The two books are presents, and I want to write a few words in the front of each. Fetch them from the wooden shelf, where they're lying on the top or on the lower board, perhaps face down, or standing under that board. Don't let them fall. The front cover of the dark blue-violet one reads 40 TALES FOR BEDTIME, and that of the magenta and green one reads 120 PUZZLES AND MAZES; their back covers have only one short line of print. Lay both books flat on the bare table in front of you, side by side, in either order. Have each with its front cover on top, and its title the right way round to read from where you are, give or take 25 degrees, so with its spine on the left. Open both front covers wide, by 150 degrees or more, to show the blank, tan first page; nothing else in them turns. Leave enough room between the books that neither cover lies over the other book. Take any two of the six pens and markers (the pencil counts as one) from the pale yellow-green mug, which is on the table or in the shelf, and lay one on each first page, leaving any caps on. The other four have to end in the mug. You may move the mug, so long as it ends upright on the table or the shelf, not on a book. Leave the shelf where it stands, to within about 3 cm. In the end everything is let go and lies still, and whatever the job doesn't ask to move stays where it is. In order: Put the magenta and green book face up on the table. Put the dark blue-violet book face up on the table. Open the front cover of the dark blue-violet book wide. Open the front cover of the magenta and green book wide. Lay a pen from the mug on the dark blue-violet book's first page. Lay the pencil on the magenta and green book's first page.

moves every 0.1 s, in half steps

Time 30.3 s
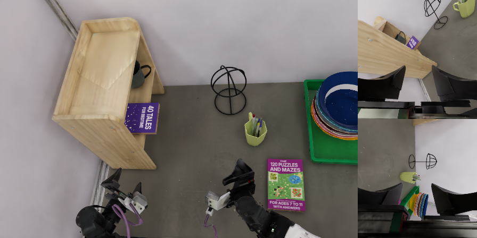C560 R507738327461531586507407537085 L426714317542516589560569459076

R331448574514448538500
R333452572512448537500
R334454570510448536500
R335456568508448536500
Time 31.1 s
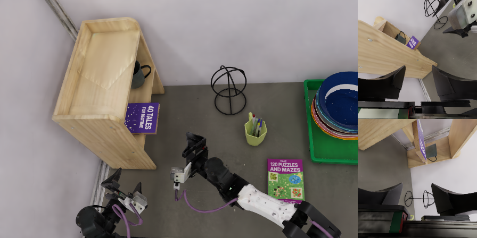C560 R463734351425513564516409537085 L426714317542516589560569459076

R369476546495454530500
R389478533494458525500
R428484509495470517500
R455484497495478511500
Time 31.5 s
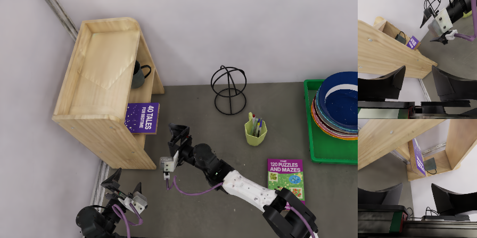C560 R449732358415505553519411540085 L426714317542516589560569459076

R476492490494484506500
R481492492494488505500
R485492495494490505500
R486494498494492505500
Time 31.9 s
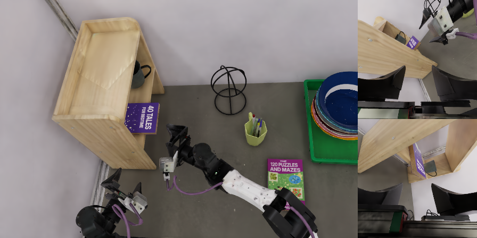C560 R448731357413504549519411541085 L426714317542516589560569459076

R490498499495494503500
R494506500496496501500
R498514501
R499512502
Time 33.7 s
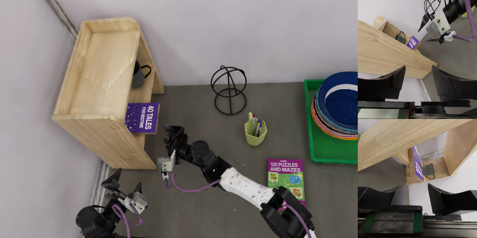C560 R445730359412503547515407533064 L426714317542516589560569459076

R458520529561500464500
R452522527559500466500
R449518524544500474500
R446516519530498478500
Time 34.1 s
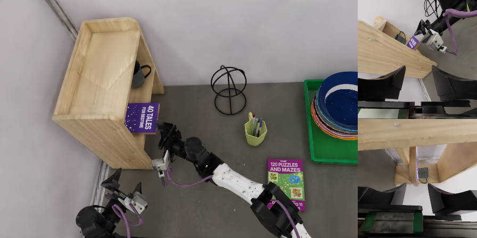C560 R439731366412501548503400508064 L426714317542516589560569459076

R443518514515498484500
R445520510506498487500
R449528509501498490500
R451536508497500489500
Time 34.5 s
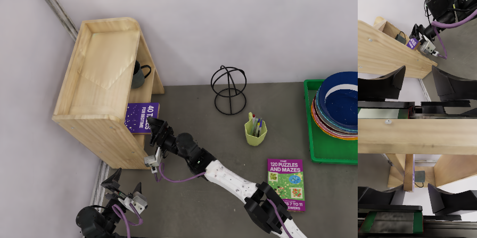C560 R432729370412499548502400500064 L426714317542516589560569459076

R466540502495500488500
R476538497495500488500
R486536491495500490500
R488526490496500493500
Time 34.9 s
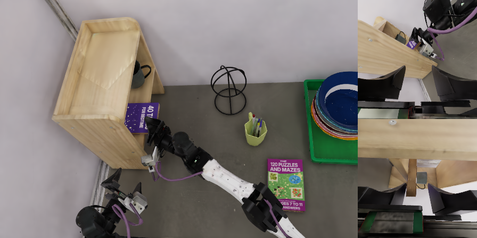C560 R430731371412501548499400501064 L426714317542516589560569459076

R488524490497500495500
R488522490497498495500
R488520490
R492518493
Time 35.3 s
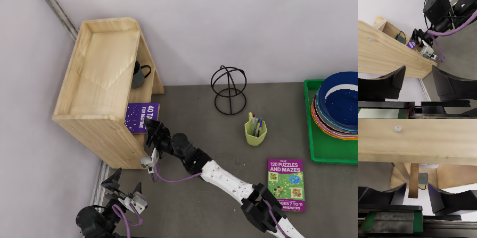C560 R429733370412503548498400502064 L426714317542516589560569460076

R496512499
R501504502
R503498503
R502494501
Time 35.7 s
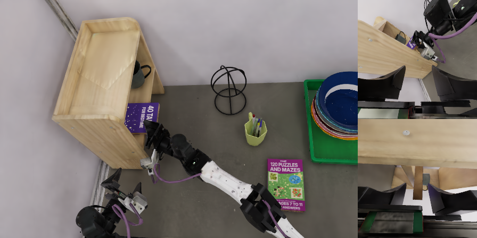C560 R428735369412505547496400503064 L426714317542516589560569460076

R502492501
R503492503
R503494503
R502494501
R503494503
R503494503
R503494503
R503494503500502500460
R503494503500502500460
R502494501500500500460
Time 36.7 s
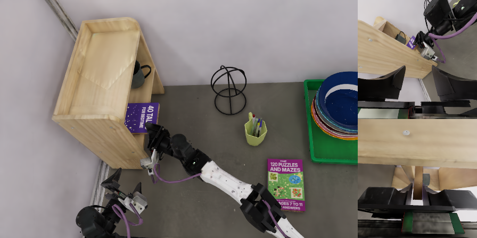C560 R428735369412504547497400503024 L426714317542516589560569460076

R502494501500500500474
R502498501500500500478
R500498500500500500480
R500500500500500500480
R501498498500500500480
R505488497
R510478495
R512466493
R518456489
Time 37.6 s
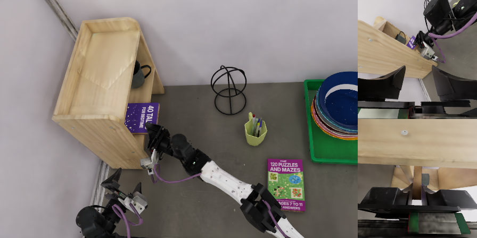C560 R428734369412504547497400502020 L426714317542516589560569460076

R516458488
R516458490
R511460491
R511462493
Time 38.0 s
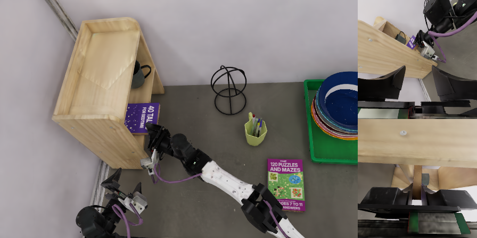C560 R429734369412505547496400503020 L426714317542516589560569460076

R511462493
R511462493
R511464493
R508466494
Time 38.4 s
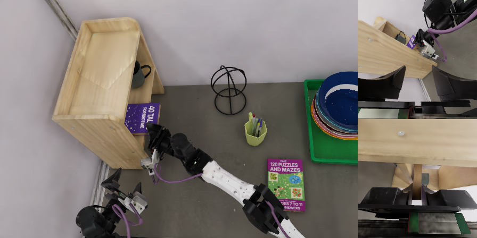C560 R430732368412507547494400505020 L426714317542516589560569460076

R505472497
R502474501505500506490
R500476500505500506490
R502476501505500506490
R502478501505500506490
R502478501505500506490
R502478501505500506490
R502478501505500506490
R502478501505500506490
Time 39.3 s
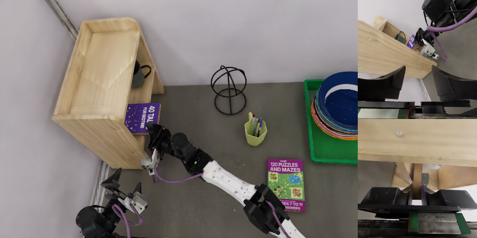C560 R430732368412507547494400505020 L426714317542516589560569460076

R502480501505500506490
R500482500
R500482500
R500484500
R499484498
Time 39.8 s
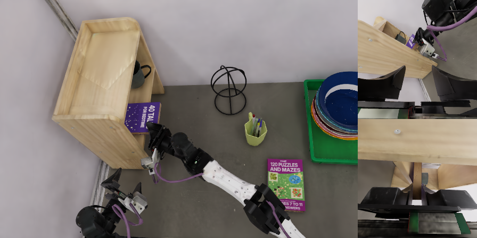C560 R430731368412506547495400504020 L426714317542516589560569460076

R499486498
R499490498
R499492498
R499496498
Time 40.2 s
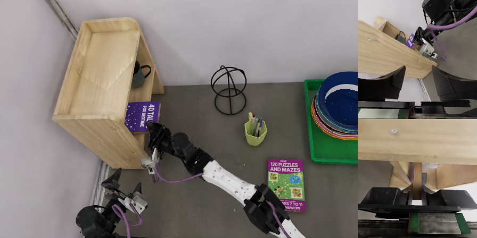C560 R430730368412505547496400503020 L426714317542516589560569460076

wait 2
R520498498 L500500500500500500510
R540498498 L500500500500500500510
R566500495 L500500500500500500508
R586494499
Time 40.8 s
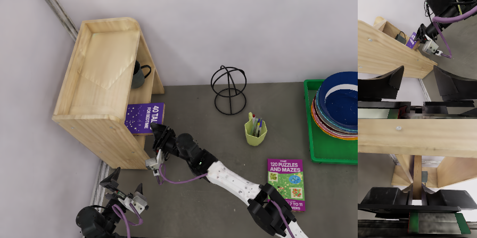C560 R436730367412507547495400504020 L426714317542516589560569460086

R568492502
R566494502505498506490
R564500495503496505490
R545518489500494500490
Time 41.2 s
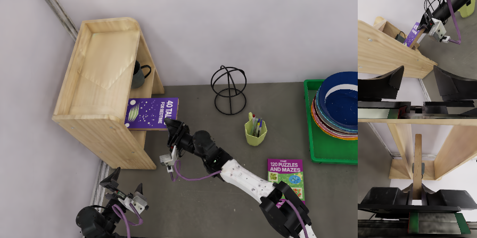C560 R450727368413503549498400503020 L426714317542516589560569460086

R552522487498494499490
R557518490500494500490
R549524490
R557522490498494499490 L512504508505510504500
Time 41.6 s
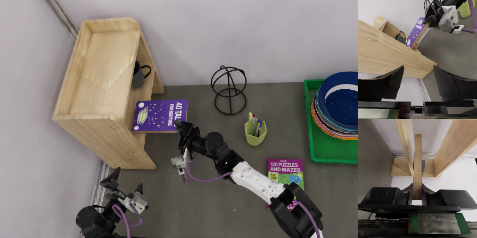C560 R458726366412503548498400502020 L426714317542516589560569460086

R567518493500494500490 L524510516508522507500
R551526491498492499490 L524510516510520507500
R555526483499486498490 L535510521514530509500
R556528473499482498490 L542506527518536510500
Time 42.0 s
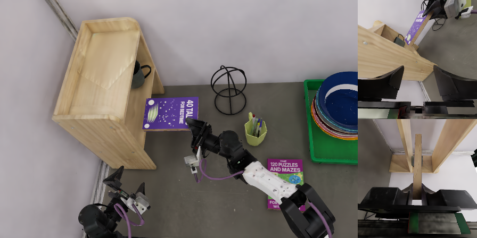C560 R469725366411501546500400501020 L428716318548514587556571457086

R547538470497482497490 L539504524518534510500
R546538458495474496490 L540504527518534510500
R548538452495468496490 L541500523520534508500
R558546440494462494490 L543502524522536509500
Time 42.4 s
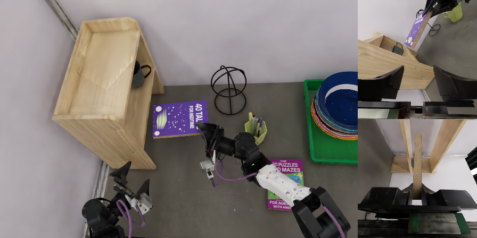C560 R479725360407500537500400500020 L433719322559511580548575455086

R562548435494456494490 L545506524522538509500
R556548434494456494490 L543504524523538507500
R545552434492456493490 L544500522523536507500
R526556443490464493490 L536496513521530506500
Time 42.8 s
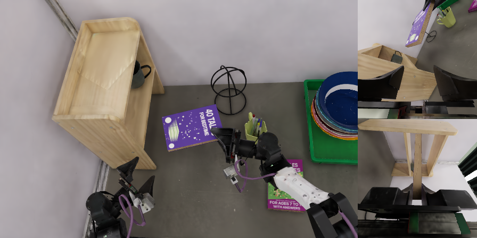C560 R491723352402498522501400497020 L437721326569507572540579453086

R519560451488466492490 L538496514521530506500
R517564459486472491490 L538498512521530506500
R519568466485474489490 L540504514520532504500
R518570474482480490490 L536506511518528503500
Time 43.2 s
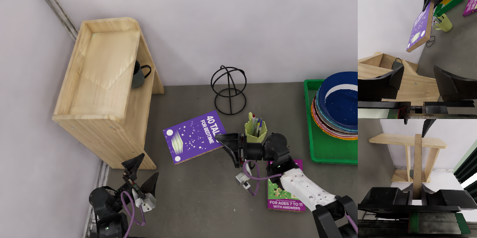C560 R494722345400498508502400495020 L441722329577504564533583455086

R510568486482488490490 L531500507518524503500
R502570492480492490490 L530496505518522503500
R496572499478496489490 L530496503516522503500
R495572503478498489490 L528502504512522502500
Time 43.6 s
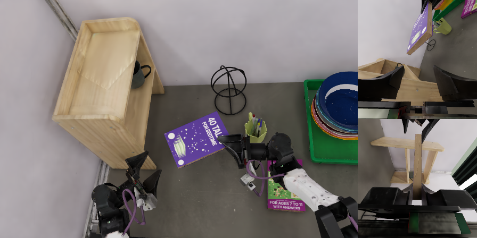C560 R495721344400497505502400493020 L444722331582501558528586458086

R494572505478498489490 L528506504510522501500
R496574507478500489490 L525504501508518500500
R496572507476500489490 L522502496506514500500
R496568507478500491490 L517500493504510499500
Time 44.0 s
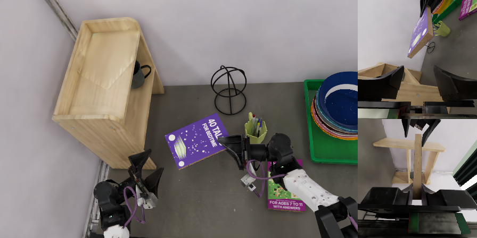C560 R496724343400499505501400495020 L445723332585500553525588460086

R495558509480500492490 L514502494501508498500
R497546510485500495490 L512504493498508499500
R498528506490500497490 L512506493496506499500
R499510502 L510506495496506499500
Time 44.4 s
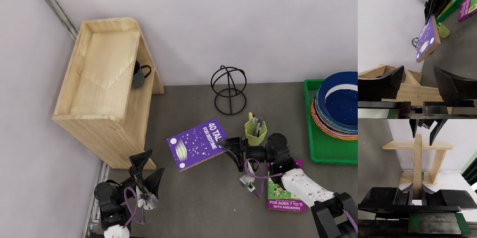C560 R495731344400503504498400503020 L446722332586499551524589461086

R500494500 L506506495
R500490500 L502508499
R500490500 L500504500
R500490500 L500504500
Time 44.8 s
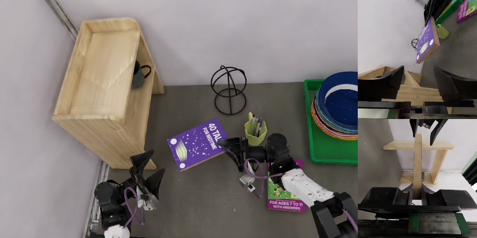C560 R495732344400503504497400504020 L447723331587499550524588460086

R500490500
R500490500
R500490500
R500492500
R500494500
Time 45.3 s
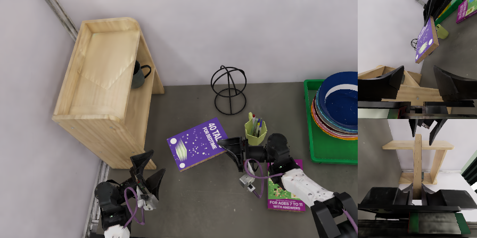C560 R495731344400502504498400503020 L447723331587499550524588459086

R500494500
R500496500
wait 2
L507504504513502506500
L515510511525504514500
L523512515539508522500
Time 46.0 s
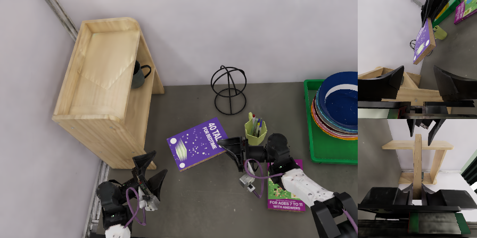C560 R495731344400502504498400503020 L449725331588500547521589460086

L523510522551508526500
L521504525558506528500
L523500526564504530500
L530492530563502528500
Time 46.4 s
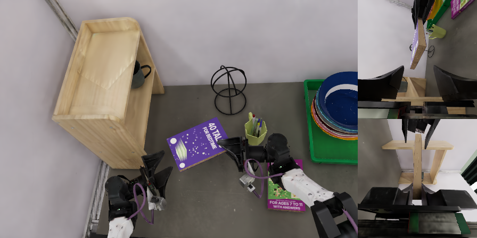C560 R495731344400502504498400503020 L454731334591502541510596474086

L536488532561502525500
L525484527549498517500
L523482528536496511500
L519476527527492506500
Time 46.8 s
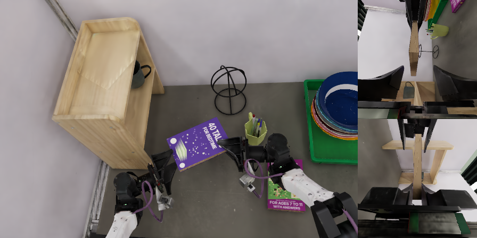C560 R495731344400502504498400503020 L460732336592503538502599488086

L524476524522494505500
L516476524520494504500
L509472526520492504500
L507468525520492502500
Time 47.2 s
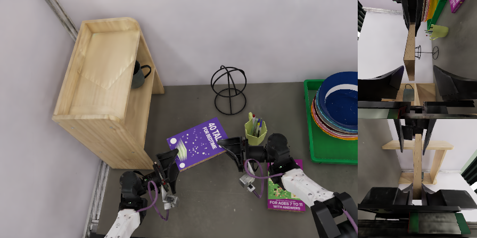C560 R495731344400502504498400503020 L464734337592504538501599489086

L509466524520494502500
L511464526518494501500
L511462526518494501500
L511458526521494500500
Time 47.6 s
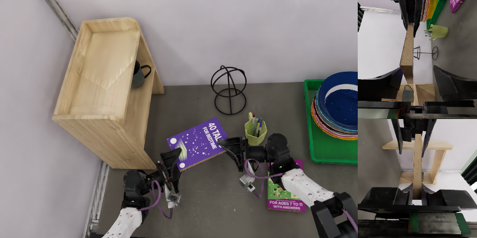C560 R495731344400502504498400503020 L467735338592504539500599489086

L506458523521494500500
L500460521521494500500
L496458520521494500500
L497458518519496500500
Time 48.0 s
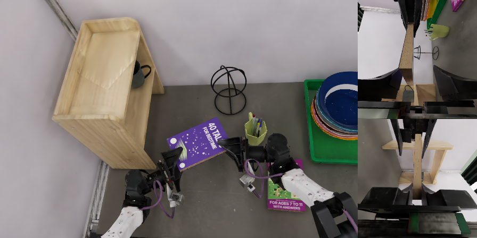C560 R495731344400502504498400503020 L467735339592504540500599489086

L497458516518496501500
L497458516518498501500
L498462514516498501500
L498476508513498500500
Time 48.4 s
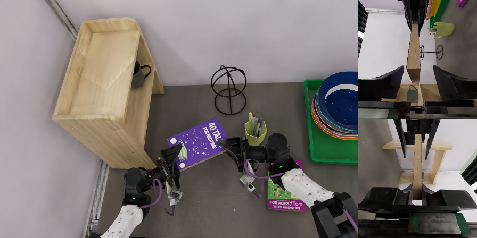C560 R495731344400502504498400503020 L467731341592502540500600496086

L497490503506498500500
hold
L498504499
L498504499
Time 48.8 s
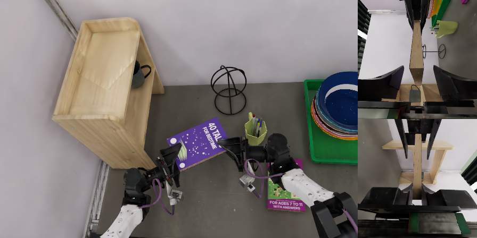C560 R495731344400502504498400503020 L467729341591501541500600498086

L498504499
L498504499
L498504499
L498504499
L500504500
L501504498
L501504498
L500504500498500499460
L500504500498500499460
L500504500498500499460
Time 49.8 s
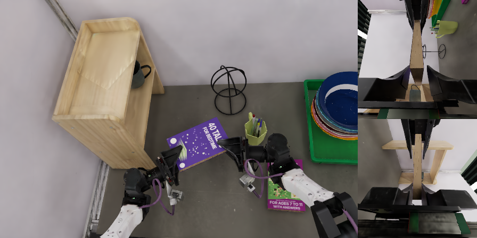C560 R495731344400502504498400503020 L467729341591501541500600498046

L500504500498500499460
L500504500498500499460
L500504500498500499473
L500506500498500501481
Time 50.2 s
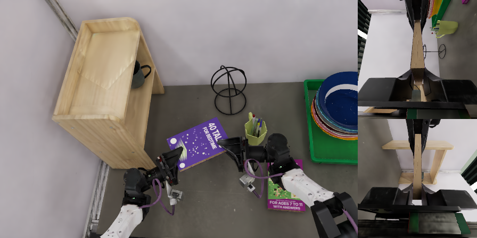C560 R495731344400502504498400503020 L467729341591501541500600498020

L500506500498500501481
L500506500498500501481
L500506500
L500506500
L500506500
L500504500
L500504500
L500504500
L500504500
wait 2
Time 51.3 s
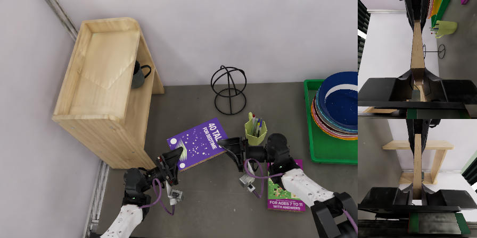C560 R495731344400503504498400504020 L467730341591501541500600497020

R500496500
R500496500
R500496500
R500496500
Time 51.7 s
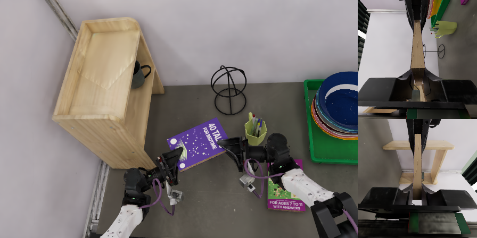C560 R495731344400503504498400504020 L467730341591501541500600497020

R500496500502500501540
R500496500502500501540
R500496500502500501540
R500508500496500499519 L500484500509500499490
